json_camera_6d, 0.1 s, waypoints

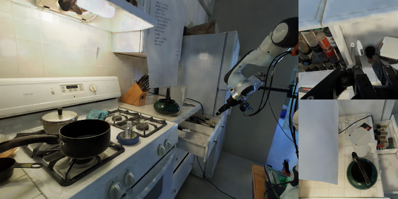R 524 106 1099, -45 69 58, -71 12 -69, 25. Camera 544, 8 -97 -22
{"arm": {"position": [0.524, 0.106, 1.099], "rotation": [0.540, 0.719, -0.438, -0.714, 0.116, -0.691], "gripper": 0.025}}

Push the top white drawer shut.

{"arm": {"position": [0.559, 0.149, 1.087], "rotation": [0.536, 0.736, -0.414, -0.700, 0.114, -0.705], "gripper": 0.025}}
